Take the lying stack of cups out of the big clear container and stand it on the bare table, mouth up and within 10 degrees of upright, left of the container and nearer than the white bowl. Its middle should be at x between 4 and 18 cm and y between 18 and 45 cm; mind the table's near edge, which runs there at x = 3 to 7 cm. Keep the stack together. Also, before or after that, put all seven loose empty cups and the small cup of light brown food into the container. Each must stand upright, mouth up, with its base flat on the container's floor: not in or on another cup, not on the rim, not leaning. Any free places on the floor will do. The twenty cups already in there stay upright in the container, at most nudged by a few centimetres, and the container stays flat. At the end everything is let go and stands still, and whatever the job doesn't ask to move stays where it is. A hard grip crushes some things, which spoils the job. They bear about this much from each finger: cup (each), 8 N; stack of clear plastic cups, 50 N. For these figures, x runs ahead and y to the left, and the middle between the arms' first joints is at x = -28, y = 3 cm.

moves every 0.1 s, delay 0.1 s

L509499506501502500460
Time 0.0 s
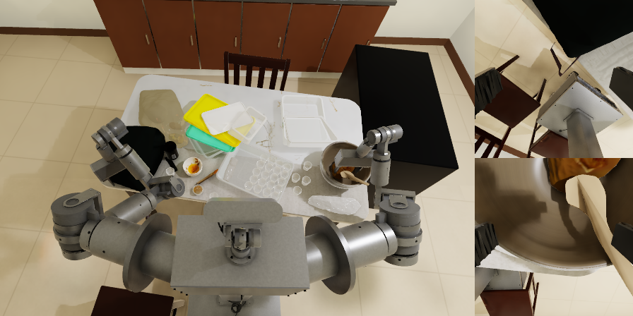C561 R640807398501600500600499498096e667791355 L375805386499600494580504559096e424786364

L518497511501505500460
L530495518502509500484
L538494523504513500495e535486489
L545493526505518500500e535487485
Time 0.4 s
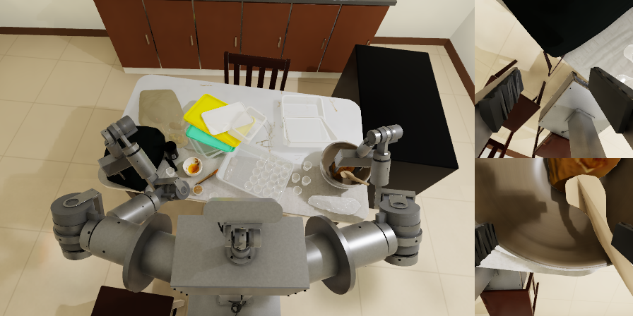C561 R640807398501600500600499498096e667791355 L384803392498600497586503551057e431783362

L549493529506521500500
L547502527507522501500
L547510526507523501500
L539525521505522500500e502519470
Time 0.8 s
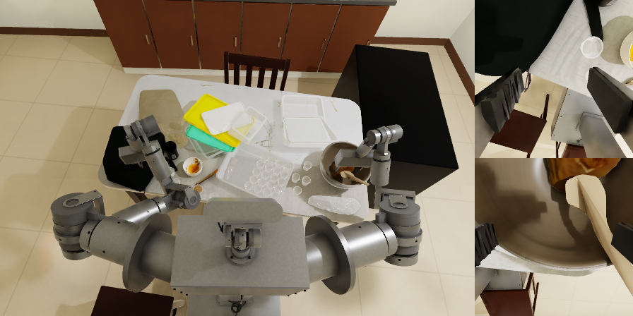C561 R640807398501600500600499498096e667791355 L405803405498600508598500521056e443781353

L529538515505519500500e489529469
L519537510504513501500
L515532506502510501500
L511524505501507501500e485517486
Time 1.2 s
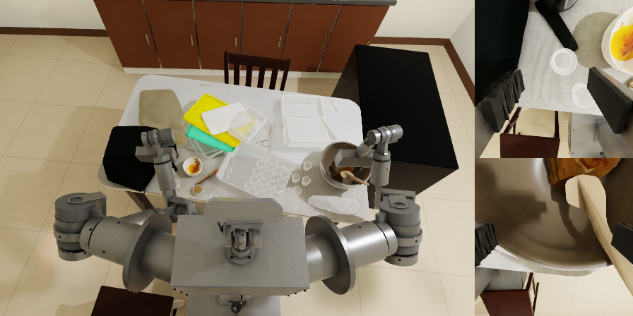C561 R640807398501600500600499498096e667791355 L417817412501599516600500496056e442788342

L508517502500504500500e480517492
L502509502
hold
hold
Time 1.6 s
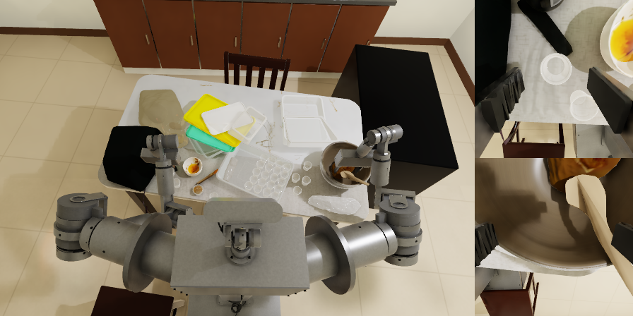C561 R640807398501600500600499498096e667791355 L419823413502599517599500490056e437794338

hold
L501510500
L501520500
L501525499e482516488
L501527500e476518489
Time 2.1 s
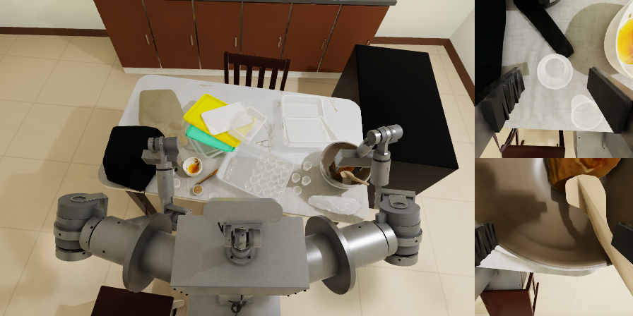C561 R640807398501600500600499498096e667791355 L420828413502599517600500490056e436795335

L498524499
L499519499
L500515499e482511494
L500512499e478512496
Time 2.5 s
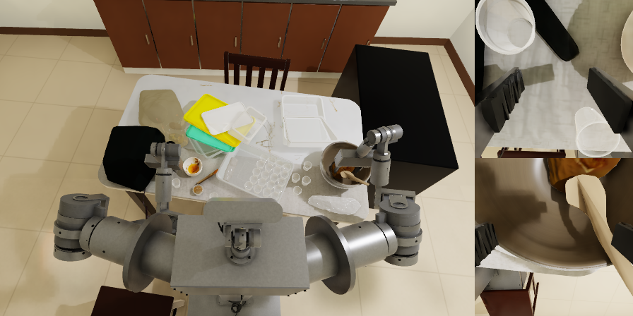C561 R640807398501600500600499498096e667791355 L420838413502599517600500490056e430800331

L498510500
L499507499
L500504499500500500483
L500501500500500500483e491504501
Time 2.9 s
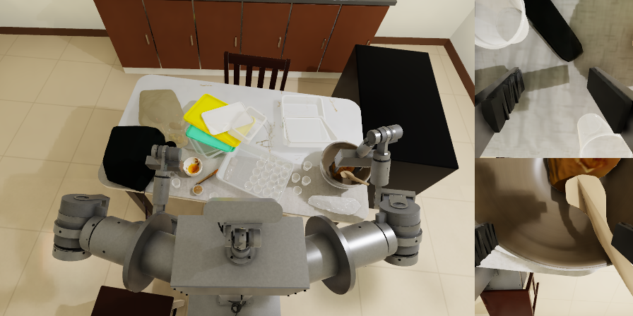C561 R640807398501600500600499498096e667791355 L420841413502599517599500490050e424803330

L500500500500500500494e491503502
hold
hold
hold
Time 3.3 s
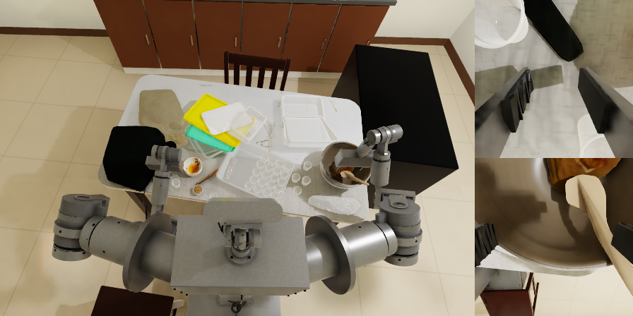C561 R640807398501600500600499498096e667791355 L420841413502599517599500490040e422804330

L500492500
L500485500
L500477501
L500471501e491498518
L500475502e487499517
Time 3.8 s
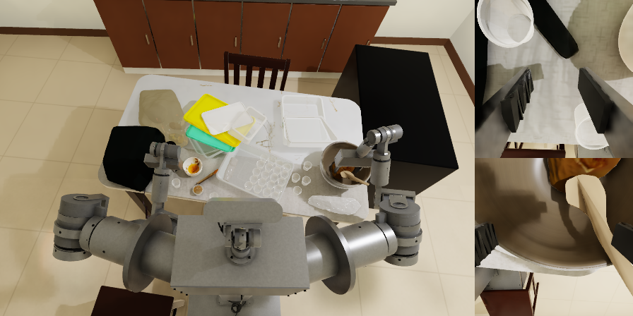C561 R640807398501600500600499498096e667791355 L420832413502599516599500490040e423803334

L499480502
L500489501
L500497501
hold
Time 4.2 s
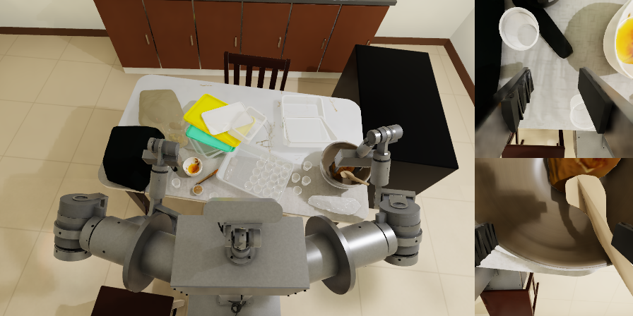C561 R640807398501600500600499498096e667791355 L420827413502599517599500490040e421802338

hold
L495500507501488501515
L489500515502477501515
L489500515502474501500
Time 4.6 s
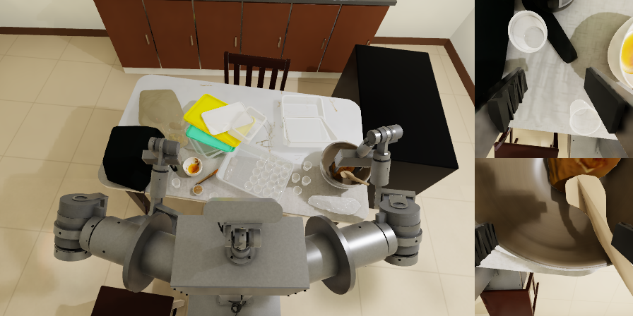C561 R640807398501600500600499498096e667791355 L418827415498598518600501503052e422801339

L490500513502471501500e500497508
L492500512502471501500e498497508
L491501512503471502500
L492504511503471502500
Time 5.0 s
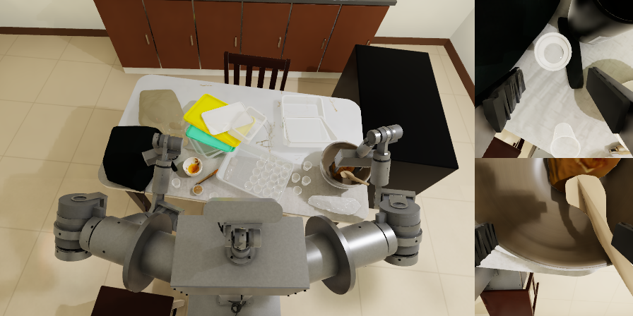C561 R640807398501600500600499498096e667791355 L414827421488598519589502546054e423799342

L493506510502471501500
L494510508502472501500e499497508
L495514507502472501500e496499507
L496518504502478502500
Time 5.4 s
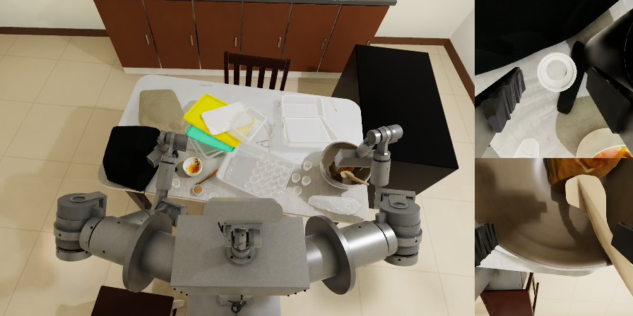C561 R640807398501600500600499498096e667791355 L411831425479597515559501581054e426797345

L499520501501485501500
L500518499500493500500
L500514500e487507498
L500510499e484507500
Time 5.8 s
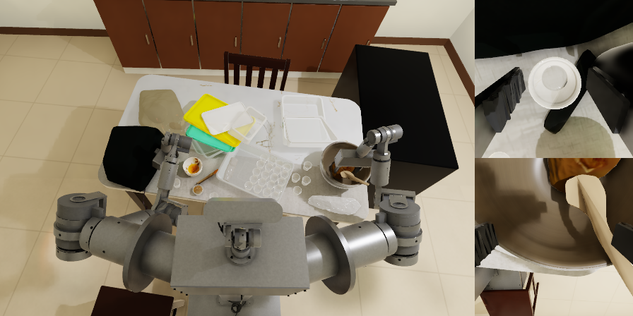C561 R640807398501600500600499498096e667791355 L411838426475596512543500590054e425797344

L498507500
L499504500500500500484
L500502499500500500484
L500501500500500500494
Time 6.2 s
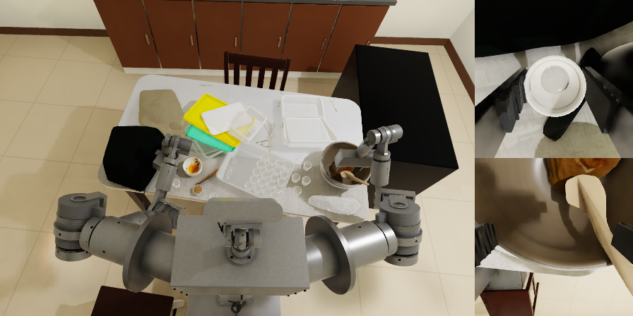C561 R640807398501600500600499498096e667791355 L410841426475596512543500590042e422799344

Le493502502
Le493502501
hold
hold
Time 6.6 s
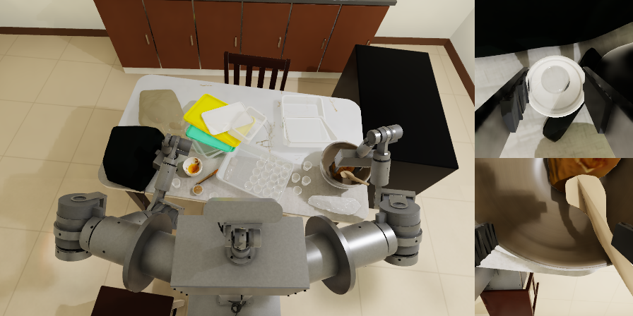C561 R640807398501600500600499498096e667791355 L410841426475596512543500590040e420800344

hold
hold
hold
hold
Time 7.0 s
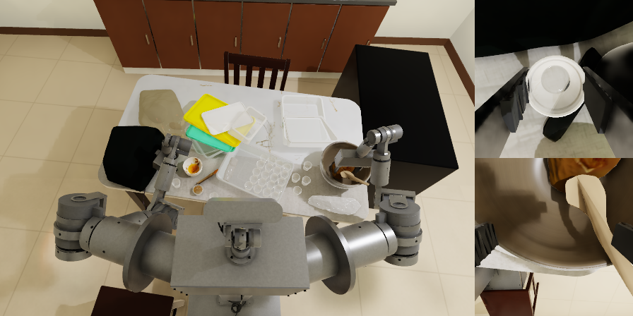C561 R640807398501600500600499498096e667791355 L410841426475596512543500590040e420800345

L500493499
L500485499
L500477501
L500471501
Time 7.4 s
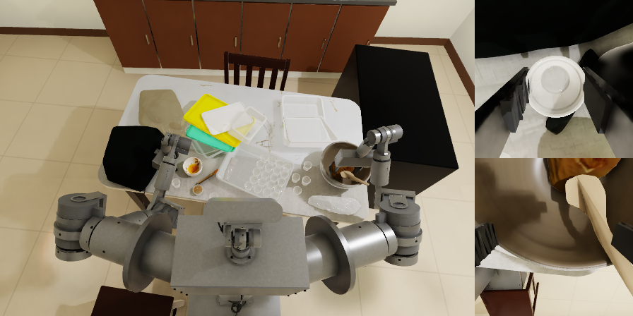C561 R640807398501600500600499498096e667791355 L410837426475596512543500590040e420799346

L501474502e495495513
L501479502e493496512
L499489501
L500497501
